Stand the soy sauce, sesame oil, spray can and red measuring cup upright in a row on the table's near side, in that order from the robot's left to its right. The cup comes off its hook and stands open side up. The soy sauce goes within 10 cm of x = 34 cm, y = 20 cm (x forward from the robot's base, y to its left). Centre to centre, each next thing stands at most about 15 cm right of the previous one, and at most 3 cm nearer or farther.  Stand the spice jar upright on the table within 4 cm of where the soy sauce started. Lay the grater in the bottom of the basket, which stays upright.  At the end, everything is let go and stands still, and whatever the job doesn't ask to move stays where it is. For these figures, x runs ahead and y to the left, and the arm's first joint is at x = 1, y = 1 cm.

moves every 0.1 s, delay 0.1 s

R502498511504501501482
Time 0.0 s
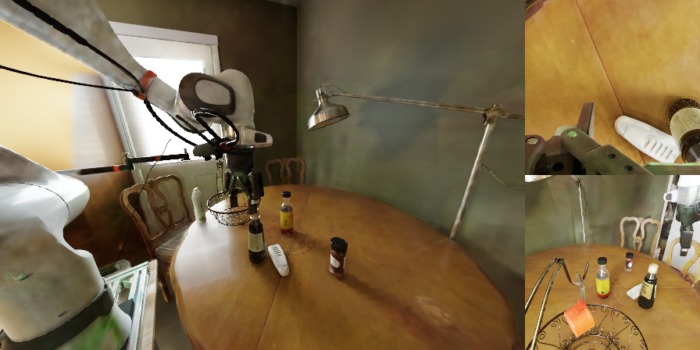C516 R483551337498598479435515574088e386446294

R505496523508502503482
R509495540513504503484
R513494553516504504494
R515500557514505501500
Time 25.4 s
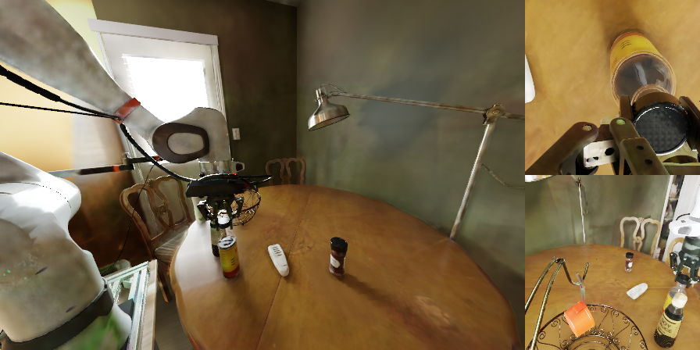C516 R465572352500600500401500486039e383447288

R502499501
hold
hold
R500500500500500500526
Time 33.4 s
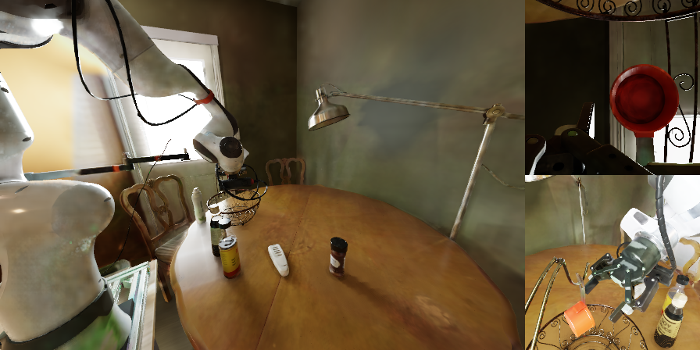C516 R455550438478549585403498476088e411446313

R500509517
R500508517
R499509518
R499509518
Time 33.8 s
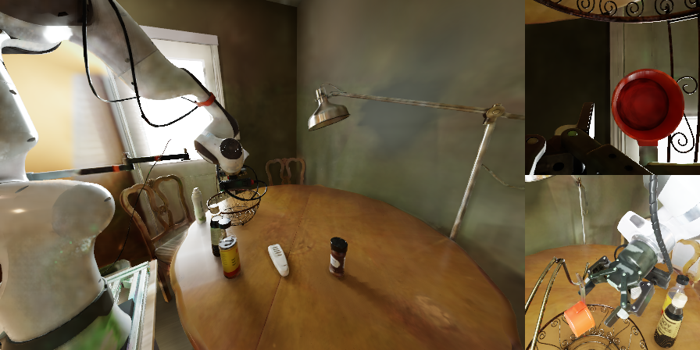C516 R455552440478549585403498476088e411447316

R500509516
R500508513
R501506512
R501505510
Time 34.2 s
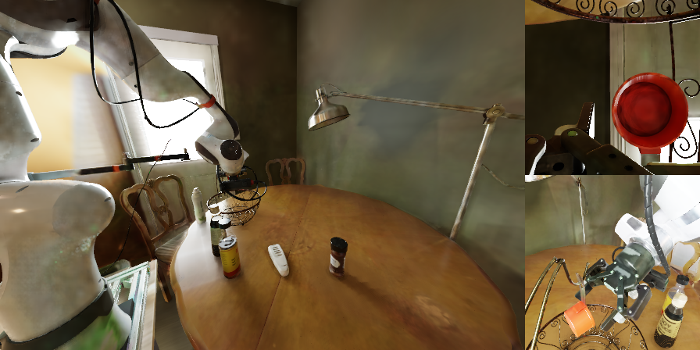C516 R454553442478549585403499476088e411447319

R500504510
R500504510
R500505509
R500505506
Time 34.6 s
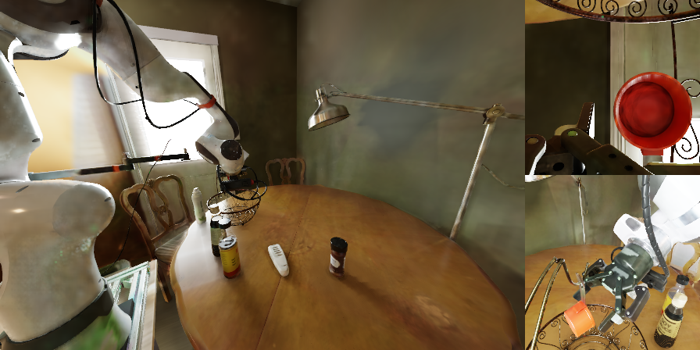C516 R454553443479549585403499476088e410447320

R501504503
R501501501
hold
R501498499
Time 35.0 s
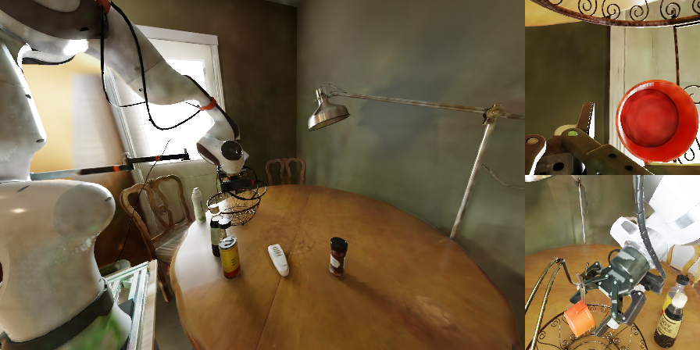C516 R454555445479550584403500475088e410448322

R500498498
R500498498
R500498498
R500498498
R500498498
R500498498
R500498498
R500499498
R500499498
R500500498
R500501497
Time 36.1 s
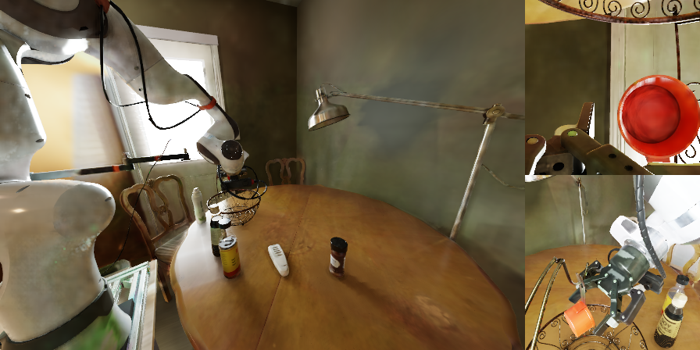C516 R455554445479550584403500476088e410448322

R500501498
R499501498
R499501498
hold
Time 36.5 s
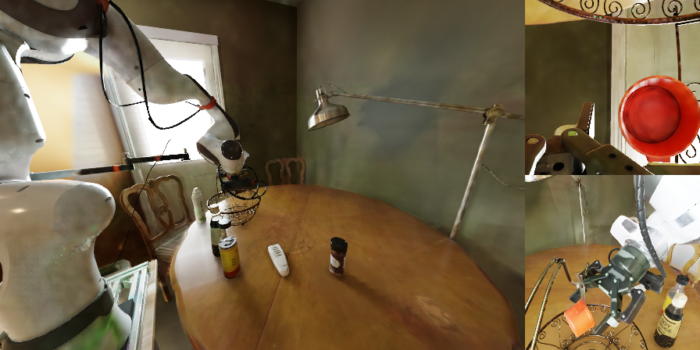C516 R455554445479550584403500476088e410448322

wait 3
R499501503
R498501505
R498501505499499500460
R498501505499500500460
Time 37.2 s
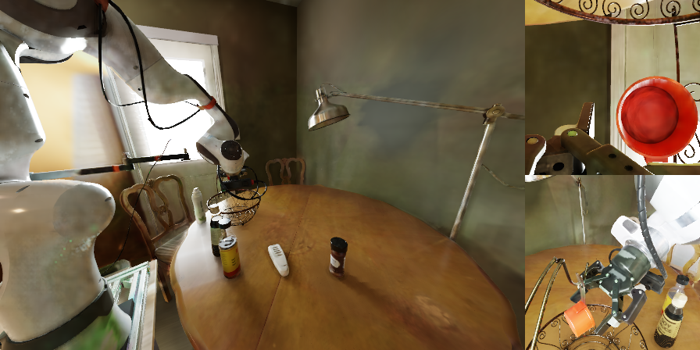C516 R455554444479550584403500476088e410448322

R499501504499500500460
R500501504499500500460
R500501504500500500460
R500501504500500500460
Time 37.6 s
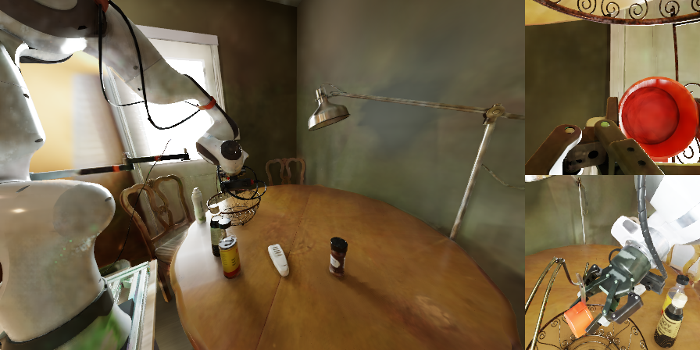C516 R454554445479550584403500476055e410448322

R500501504500500500460
R500501504500500500460
R500501504500500500460
R501502503
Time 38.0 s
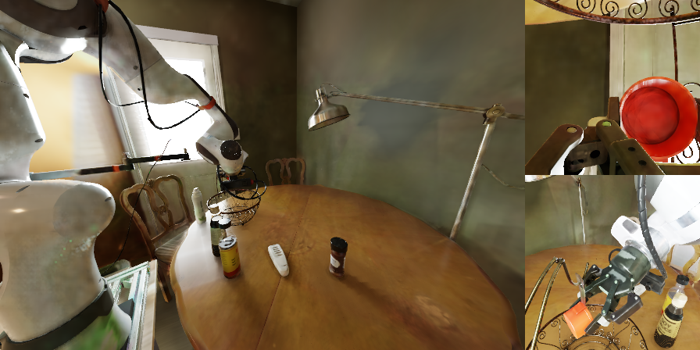C516 R454554445479550584403500475054e410448322

R502502503
R502502502
R502502502
R502501499498496499490
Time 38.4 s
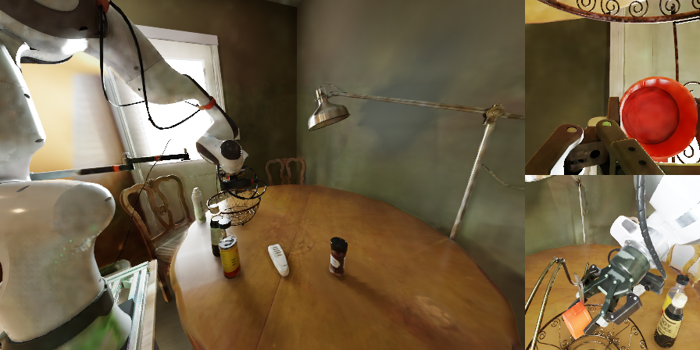C516 R454554445479550584403500476054e410448322

R502499497497492498490
R504500492494488496490
R506499489493486495490
R508499487491486494490
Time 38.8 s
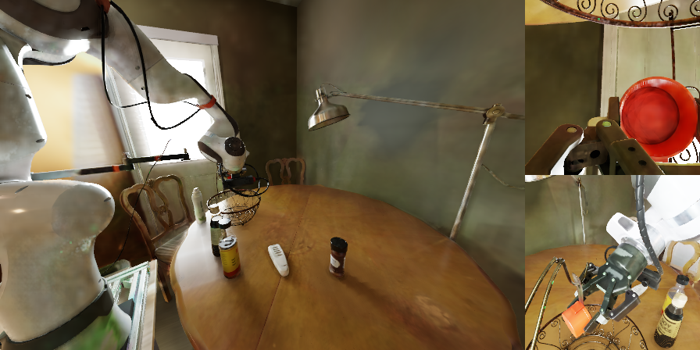C516 R455554445475553581405503469054e410448323

R509497486491486494490
R510495485490488494490
R510493485490489494490
R510490484489490494490
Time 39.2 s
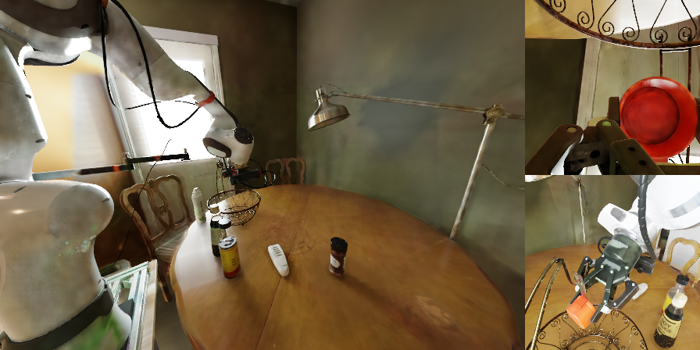C516 R457554442471562573409507458054e411448322

R511486483489492494490
R512481481490494494490
R512477480491495494490
R514474479492497495490
